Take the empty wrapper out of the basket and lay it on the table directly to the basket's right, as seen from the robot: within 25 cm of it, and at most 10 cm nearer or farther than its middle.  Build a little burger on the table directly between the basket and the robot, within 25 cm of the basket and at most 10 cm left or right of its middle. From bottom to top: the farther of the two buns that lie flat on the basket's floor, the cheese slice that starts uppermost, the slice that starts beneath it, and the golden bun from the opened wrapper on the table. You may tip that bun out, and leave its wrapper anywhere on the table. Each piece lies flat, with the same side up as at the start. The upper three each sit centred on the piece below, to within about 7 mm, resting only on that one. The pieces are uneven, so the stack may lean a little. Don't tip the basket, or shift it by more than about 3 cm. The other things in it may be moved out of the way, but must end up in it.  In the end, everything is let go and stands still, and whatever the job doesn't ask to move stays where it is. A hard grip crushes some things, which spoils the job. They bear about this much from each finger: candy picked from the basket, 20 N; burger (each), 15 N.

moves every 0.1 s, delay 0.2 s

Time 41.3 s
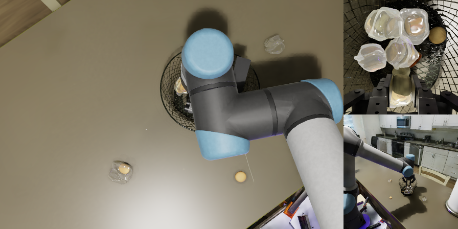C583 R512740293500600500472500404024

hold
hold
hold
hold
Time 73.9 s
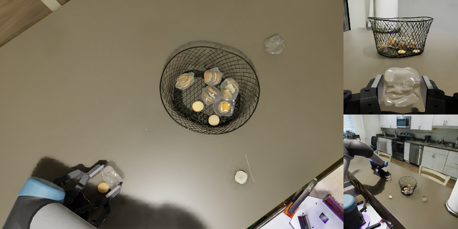C583 R466741246577512563564500423044

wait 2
R500500500496501506490
R500501500491501511490
R501501500487501516490
R501501500484500520490
R501500500482500521490
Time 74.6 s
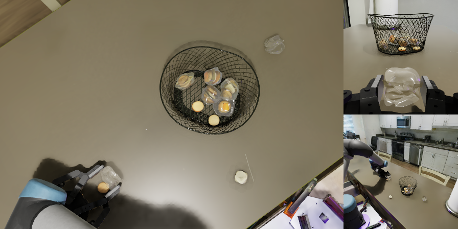C583 R466742246576519562563500423044

R501500500481500522490
R501500500481500523490
R500500500481500523490
R500500500481500523490
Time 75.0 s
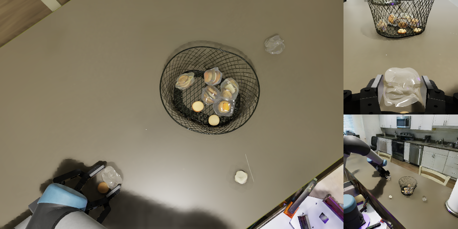C583 R466742246571541558563500423044

R500500500481500523490
R500501500481500523490
R500501500481500523490
R500501500481500523490
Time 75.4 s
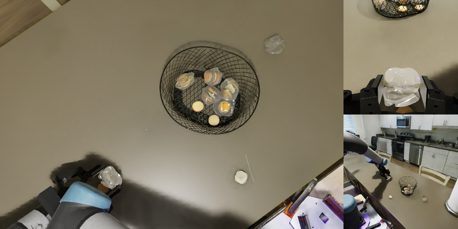C583 R465743246561562549563500423043

R500500500481500523490
R499501503481494520490
R499502506481489517490
R498503509482484514490
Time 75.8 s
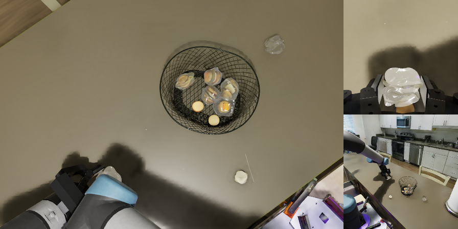C583 R465743246547579538564499423043

R498504511482480512490
R498505512483479511490
R498505512483478510490
R499504509487483508490
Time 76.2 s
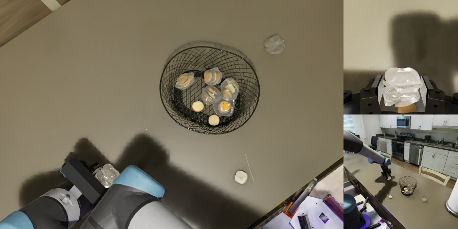C583 R464744248533589531574496433043

R499503508488484508490
R500503508489485507490
R500503507489486507490
R500503507490486506490
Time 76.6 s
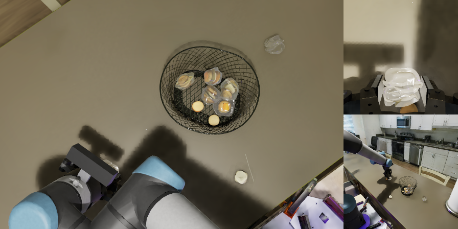C583 R464745250522595524584495445043

R500503507490487506490
R500503507491488506490
R500502506491489505490
R500502506492490505490
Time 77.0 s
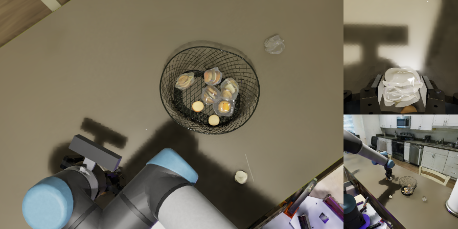C583 R463746252514597518590495456043

R500501505493491504490
R500501505493491504490
R500501505494492504490
R500500505494493504490
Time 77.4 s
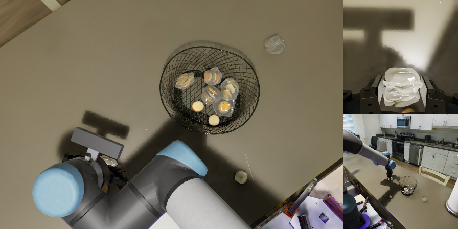C583 R463747253509599513593496464043

R500500505494493504490
R501500504496495503490
R501500504496495502490
R501500504496495502490
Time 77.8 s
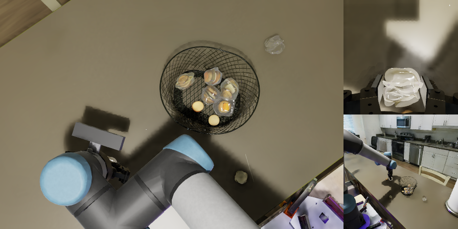C583 R463747254506599508596497471043

R500501504495495503490
R500501504495494503490
R500502504495494503490
R500502504495494503490
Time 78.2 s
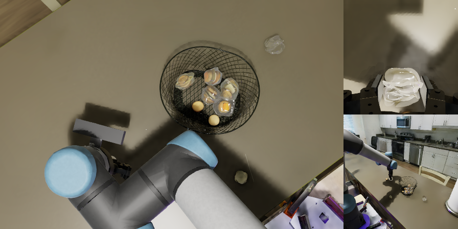C583 R463748254503600505597498475043

R500502504495494503490
R500501503496495502490
R501501503497497501490
R501500502
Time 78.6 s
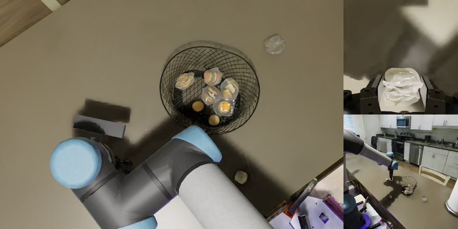C583 R462748255501600502598500480043

hold
hold
hold
hold
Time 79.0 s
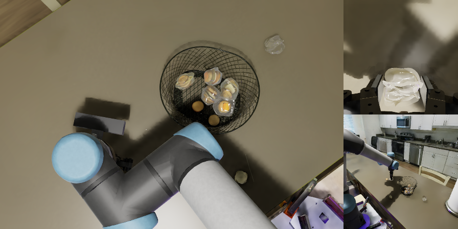C583 R462748255500600500598500482043

hold
hold
R500500500500500500514
R500500500500500500514
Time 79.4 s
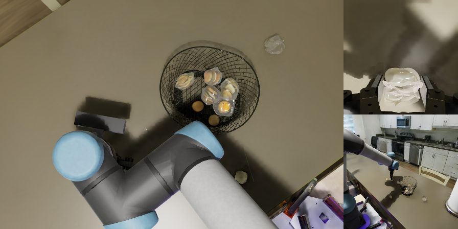C583 R463748255500600500598500482043

R500500500500500500514
R500500500500500500514
R500500500500500500511
hold
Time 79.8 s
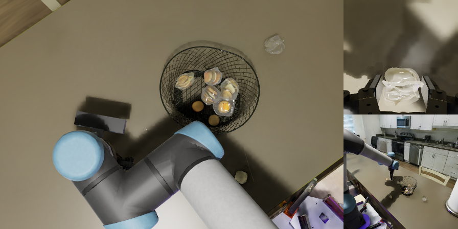C583 R463748255500600500598500482057

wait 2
R496493483
R490481452
R488474435
R490477442
R494484457
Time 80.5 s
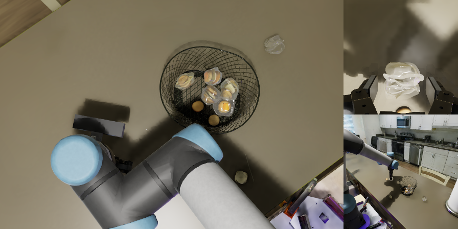C583 R461746250500600500598500482057

R497491474
R499495486
R500497492
R500498495
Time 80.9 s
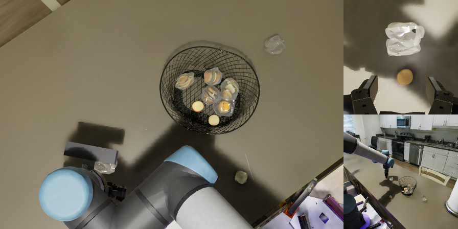C583 R460742241500600500598500482057

R500499496
R500500498
hold
hold
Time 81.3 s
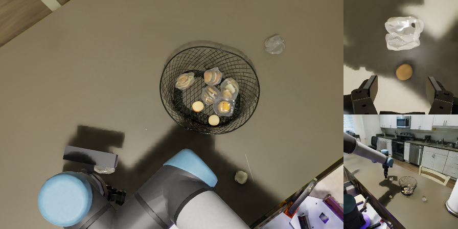C583 R460741239500600500598500482057

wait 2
R501508502
R502524503
R504532503
R504529503
R503521503
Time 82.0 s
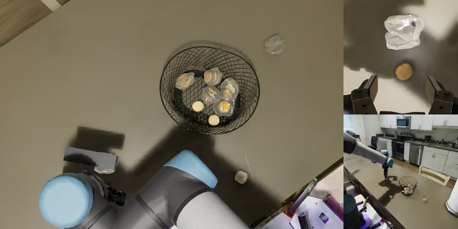C583 R460744239500600500598500482057

R502513502
R502507502
R501504501
R501503501
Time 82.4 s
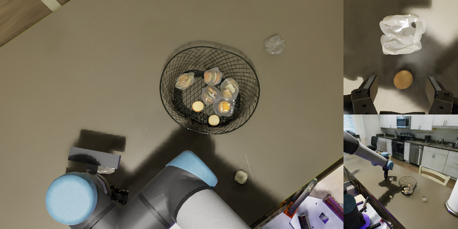C583 R460749239500600500598500482057

R501502501
R501502501
hold
hold
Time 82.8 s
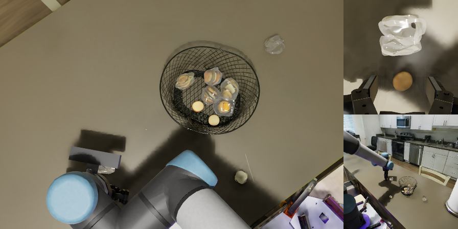C583 R460749240500600500598500482057

hold
hold
R500499500500500500464
R500499500500500500464
R500499500500500500464
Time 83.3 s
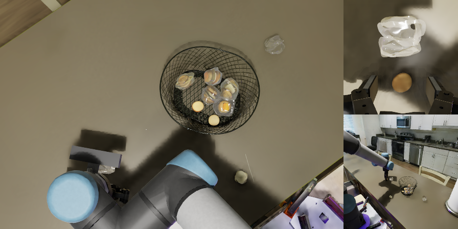C583 R461750240500600500598500482057

hold
R500499500500500500475
R500499500500500500489
hold
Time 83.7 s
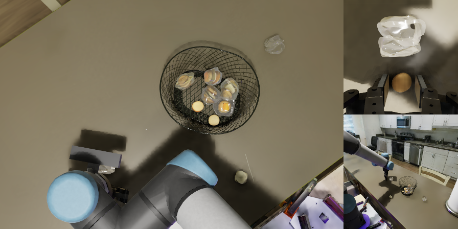C583 R461750240500600500598499482022

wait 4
R506495504
R525485511
R553472519
R585459524
R615450522
